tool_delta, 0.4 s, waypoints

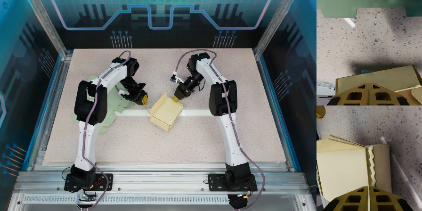R 87 894 553, -64 63 -45, 41 77 50, 0. L -67 884 526, 49 83 -28, 49 1 87, 0. Camera 946, 0 86 50, 100 0 0

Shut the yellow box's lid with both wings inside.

R497516528497500492500 L500500500500500500500
